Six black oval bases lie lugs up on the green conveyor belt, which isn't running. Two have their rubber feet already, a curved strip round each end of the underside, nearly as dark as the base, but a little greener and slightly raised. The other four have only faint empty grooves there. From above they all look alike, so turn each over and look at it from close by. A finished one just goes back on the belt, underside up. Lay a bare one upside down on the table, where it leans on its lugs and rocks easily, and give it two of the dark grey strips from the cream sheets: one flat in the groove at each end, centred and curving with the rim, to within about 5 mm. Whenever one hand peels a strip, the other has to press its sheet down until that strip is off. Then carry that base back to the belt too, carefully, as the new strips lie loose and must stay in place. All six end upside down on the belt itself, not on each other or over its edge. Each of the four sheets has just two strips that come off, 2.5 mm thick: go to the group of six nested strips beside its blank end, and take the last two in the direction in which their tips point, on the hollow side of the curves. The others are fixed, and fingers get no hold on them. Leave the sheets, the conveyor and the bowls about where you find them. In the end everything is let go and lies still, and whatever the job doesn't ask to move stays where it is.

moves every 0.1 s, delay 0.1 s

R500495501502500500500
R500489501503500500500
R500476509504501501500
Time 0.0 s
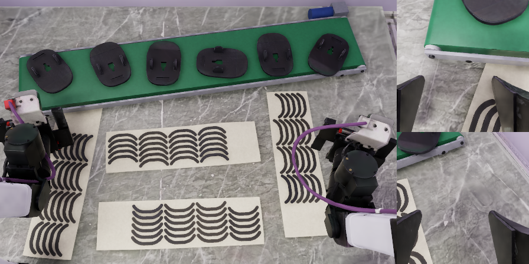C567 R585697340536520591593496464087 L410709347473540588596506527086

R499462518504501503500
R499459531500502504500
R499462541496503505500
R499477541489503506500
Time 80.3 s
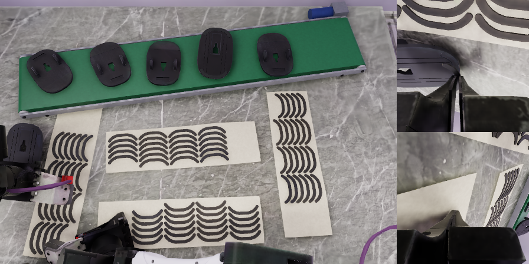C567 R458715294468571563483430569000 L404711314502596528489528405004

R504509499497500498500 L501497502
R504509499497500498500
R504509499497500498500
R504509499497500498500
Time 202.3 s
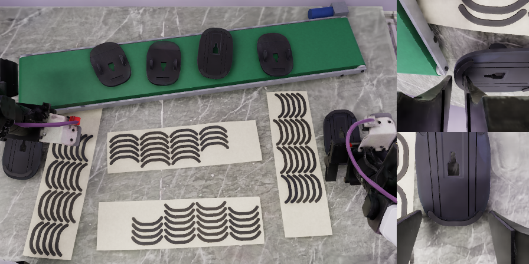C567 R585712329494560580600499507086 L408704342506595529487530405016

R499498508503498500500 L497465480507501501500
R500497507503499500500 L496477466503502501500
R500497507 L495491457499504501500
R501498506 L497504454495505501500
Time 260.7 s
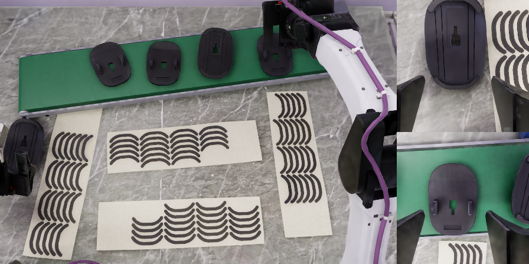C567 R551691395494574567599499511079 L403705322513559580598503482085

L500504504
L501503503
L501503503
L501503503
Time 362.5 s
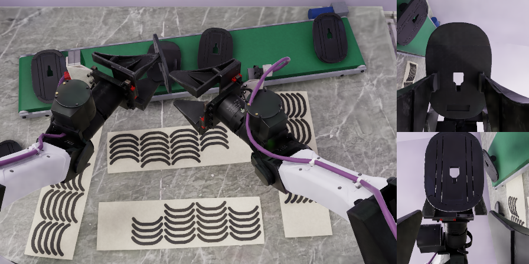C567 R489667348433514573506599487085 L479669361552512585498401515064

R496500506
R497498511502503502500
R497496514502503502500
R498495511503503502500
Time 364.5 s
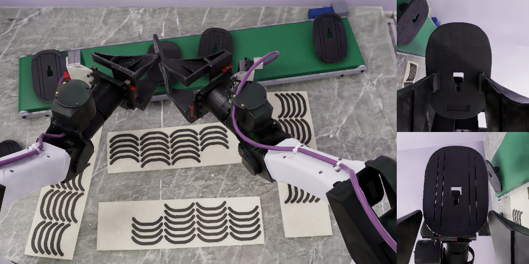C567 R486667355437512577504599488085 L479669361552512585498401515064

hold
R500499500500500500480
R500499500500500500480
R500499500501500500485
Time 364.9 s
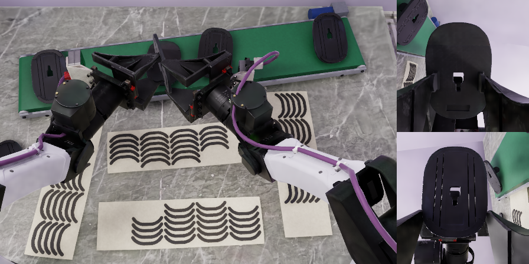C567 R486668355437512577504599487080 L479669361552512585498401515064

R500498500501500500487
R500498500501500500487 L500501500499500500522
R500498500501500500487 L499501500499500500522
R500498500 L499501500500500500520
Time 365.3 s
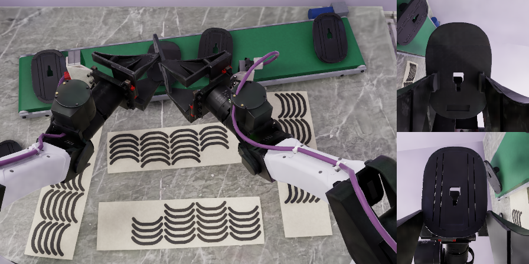C567 R486668355437512577504599487080 L479669361552512585498401515075

R500498500
R500498500 L498501498
R500498500 L495500496
R502498500 L487500491
R504498501 L480499485
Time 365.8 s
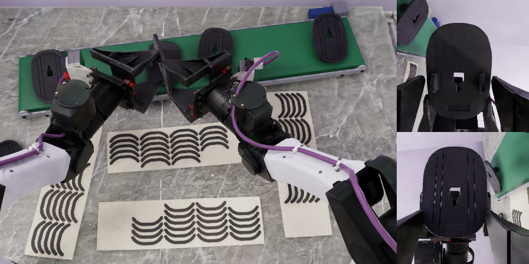C567 R486668355437512577504599487080 L479670361552512585498401516085

R512498501501500499490 L484497478503502503500
R520499501500500498490 L493492473507504505500
R532499495499501492490 L512495471511508510500
R544500489498502486490 L526500469514510514500
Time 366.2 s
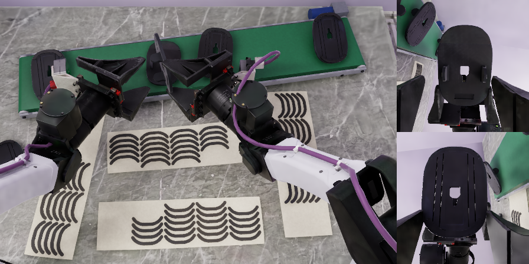C567 R487668356437512577504599488080 L473671358550514586499401516085

R539501485498501487490 L528498475513509513500
R538506480497500484490 L529497476515509513500
R539518478494500480490 L526496479516507514500
R540529477492500478490 L525496481516506514500
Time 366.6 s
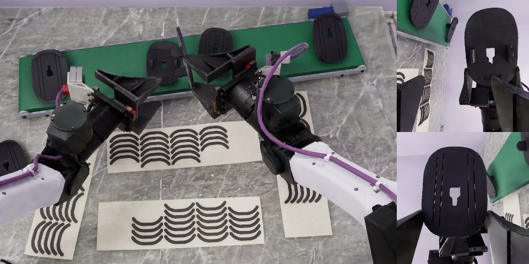C567 R498662354442516580514599490080 L481673349557513581513401507085

R545528475492501477490 L528498479517506515500
R546528474492501477490 L528500480517506515500
R544530474491501478490 L525501481517505515500
R546532474491502477490 L526504481516505515460
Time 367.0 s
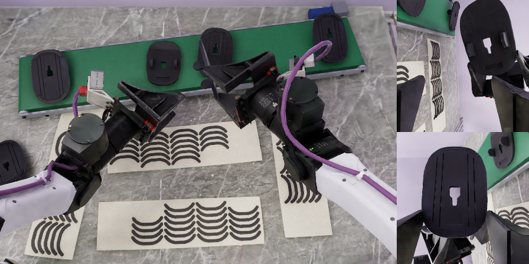C567 R510664349448529581531594486080 L490674342563511577526404492085

R547534473490502476490 L526507482516505516460
R545535473490502477490 L525510483515504515460
R548535473490503476490 L526512482515505516460
R550535473490503476490 L527511483515505517460
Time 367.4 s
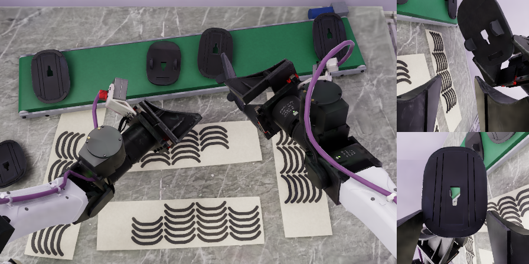C567 R521666344456540581547587482080 L499675335568509573537410478034

R548536474490503477490 L525508484515505515474
R549535473490504476490 L527506484516505515500
R549536471490504476490 L529504485516505515500
R547535472490503477490 L529501487516504514500
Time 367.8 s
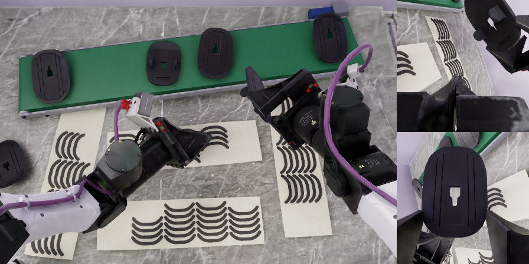C567 R532668339466549581560577478080 L506680329571512569546418467000

R550535471490504477490 L531499487517505514500
R551535471490504476490 L530502487516505515500
R548535471490504477490 L528505488515504514500
R549534471490504477490 L530507486515505515500
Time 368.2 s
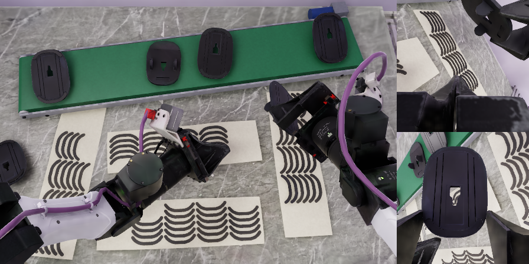C567 R545672333481558580574562472080 L516681322575511565553431450000

R550534471490504477490 L530509486515505516500
R548534472490504478490 L529508486514505516500
R548534471490503477490 L529508485514505516500
R548533470490503477490 L529510485514505517500
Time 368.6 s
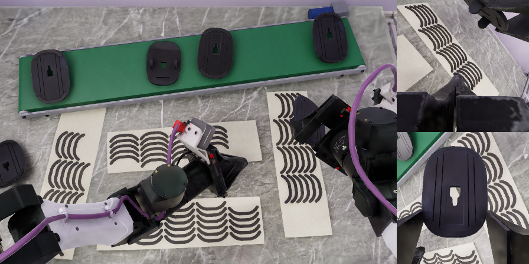C567 R558676328496562578583546467080 L525683316578513561557446438000

R547532471490503478490 L528511486514505516500
R548533471490504478490 L529513485514505517500
R548533471490504478490 L529513484514505517500
R545533471490504479490 L528512484514505516500
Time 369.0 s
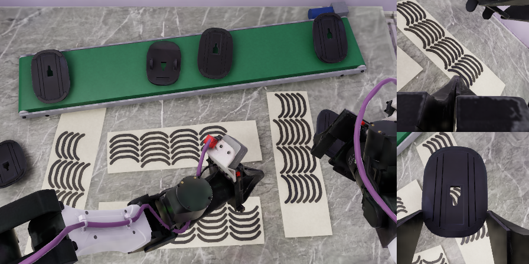C567 R570681322511565576588528463080 L534686310580517557559462429000

R544536472490504479490 L531512482515506517500
R541539473491503480490 L533514481516506519500
R533536478492503484490 L527512485513505516500
R523534485494502489490 L525513485513505516500
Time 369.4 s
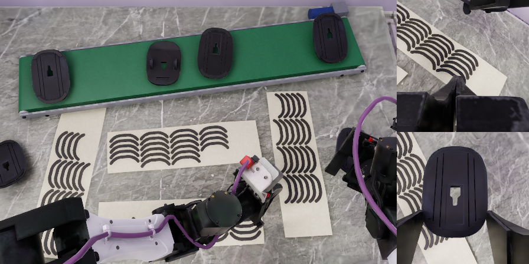C567 R582689316525566571591509459080 L544689304582521553557480420000

R514528492497501493490 L520514488512504515500
R511529494498501495490 L520514489511503514500
R509527493497502497490 L516512489509503511500
R507524494497502498490 L512513492507502509500
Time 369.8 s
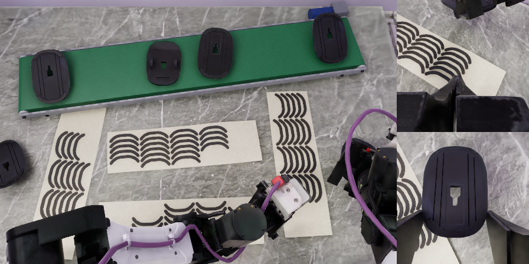C567 R585695314530566569591502459080 L551692299582525551554495416000

R506521494498502498490 L509511495506501507500
R506521493498502499490 L509511497505501506500
R505521492497502499490 L509509495505501505500
R505519493497502499490 L509507495504501504500
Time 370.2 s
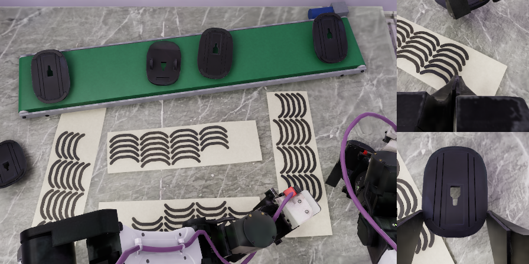C567 R585699314530565570591502459080 L553696298582528551552502415000

R504518493497502499490 L508505495504501503500
R504518492497502499490 L506505497503501502500
R504518491496502499490 L504506498
R504517490496502499490 L504505498
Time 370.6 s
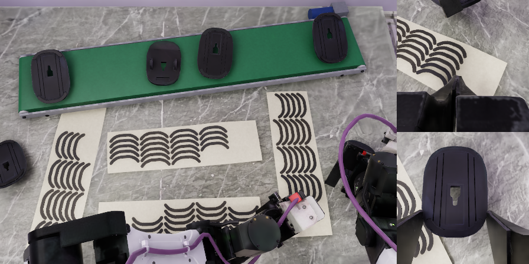C567 R586700315531564570591502459080 L554698297581530550551505414000

R504517490496502500490 L504503498
R504516490496501500490 L505500498
R503515490496501500490 L505498498
R503514490496501500490 L505497498
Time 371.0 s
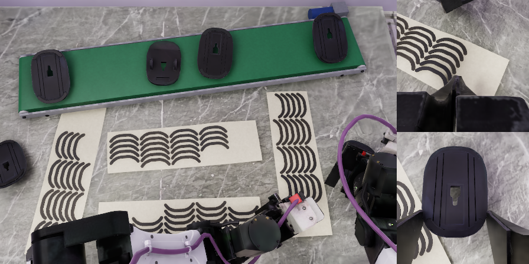C567 R586701315531564570591502458080 L554700297581531550551506414000

R502515490496501500490 L505497498
R502513491496501500490 L505497499
R502508494 L504496499
R501503498 L503495500
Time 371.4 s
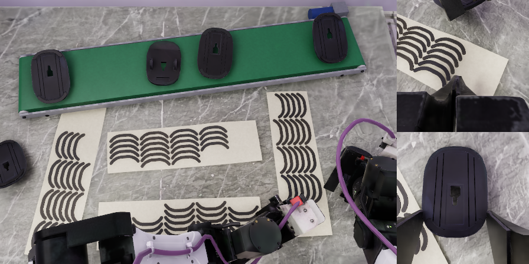C567 R586704313531566568591500458080 L554701296581530550551507414000

L502496501
L501498501
hold
hold
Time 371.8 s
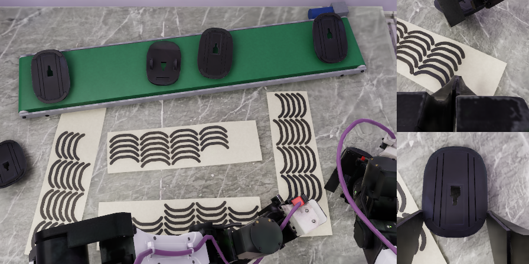C567 R587704312532567568590500457080 L555699296581529551551507414000

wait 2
R500503499499500500490
R500505498497500500490
R500510496495500500490
R500512496494500500490
R500511496494500500490
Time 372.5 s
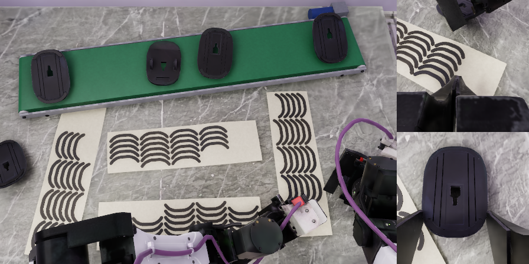C567 R587706312532569566590499457080 L555699296581528551551507414000

R500512494494500500490
R499509493494500500508
R499509493494500500500
R500507493495500500514
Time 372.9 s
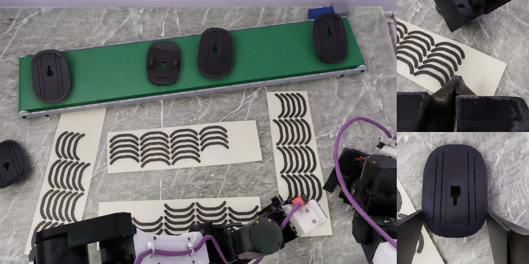C567 R587707312532569565590499457080 L555699296581528551551507414000

R500507493495500500507
R500506493495500500505
R500504494497500500500
R500497497500500500500
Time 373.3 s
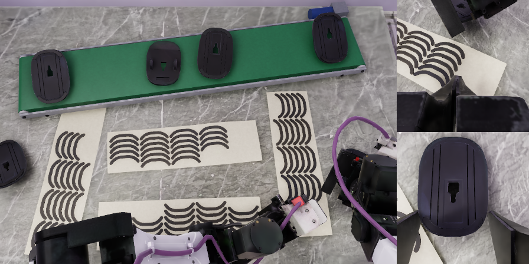C567 R587709311531572562590497457085 L555699296581528551551507414000

R501492500503500500500
R500481504508500500500
R501473508513500499500
R500463509515500499500
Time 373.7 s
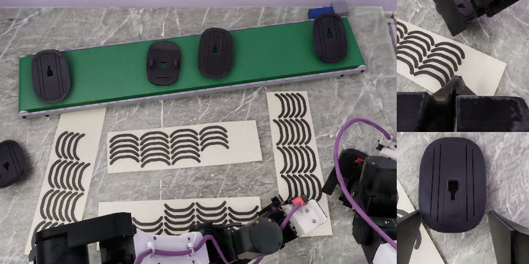C567 R587707311532570564590499457085 L555699296581528551551507414000

R500457509515500499500
R500451507512500499500
R500442508509500500500
R495445508503498500500
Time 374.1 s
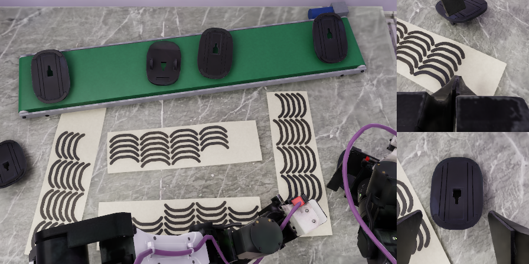C567 R587698312532561572590503457085 L555699296581528551551507414000

R490456505497496501500
R481481500487493502500
R475500497480491503500
R471511495475489503460
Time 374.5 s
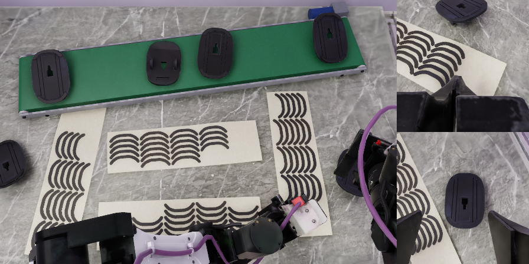C567 R584683315529561574592502461085 L555699296581528551551507414000

R470513494475489504460
R468510495476489505460
R467507496477489506467
R465507497477488506471
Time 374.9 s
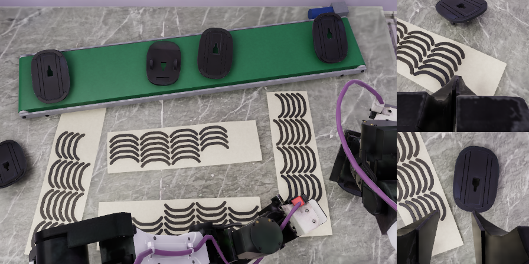C567 R577689314521580556596494472036 L555699296581528551551507414000

R465509496476488507485
R465509494476489507500
R465508494476489507500
R464508493475488506500
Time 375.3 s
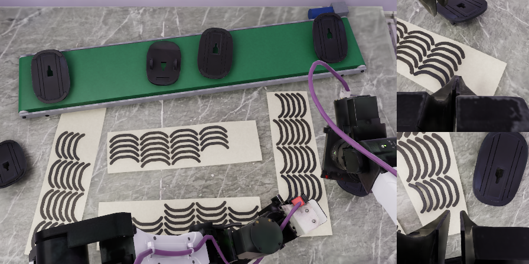C567 R568693314512593536599493485014 L555699296581529551551507414000

R464508493475488506500
R466509492476489506500
R471508491478490506500
R477505491483492505500
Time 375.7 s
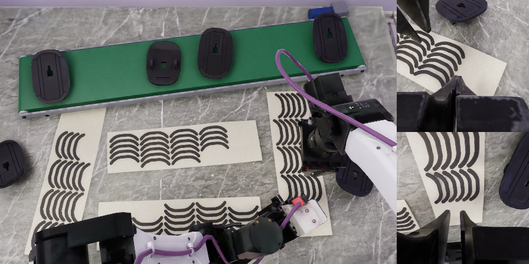C567 R560697315506598517600494496014 L555699296581529551551507414000

R483504491487494505500
R487504493491496504500
R489504494494497504500
R489504497495497503500
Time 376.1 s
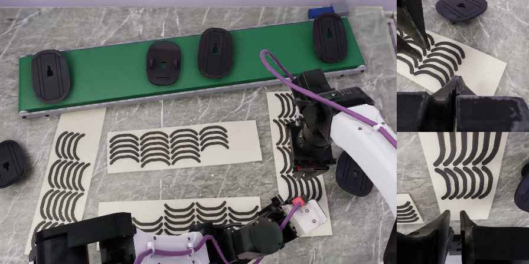C567 R555701313503600502600497502014 L555699296581529551551507414000

R489503498496497503500
R490505498497497503500
R492506499498498503500
R492504500499499503500
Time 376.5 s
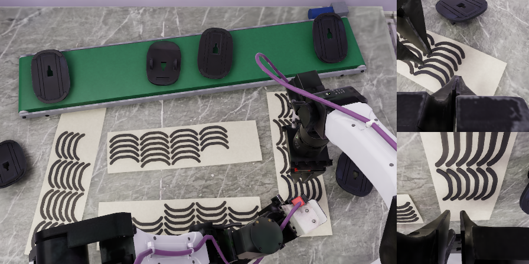C567 R554703312503600499600497504014 L555699296581529551551507414000

R493504499499499503500
R494504497498499503500
R494503496497499503500
R494503494497499502500
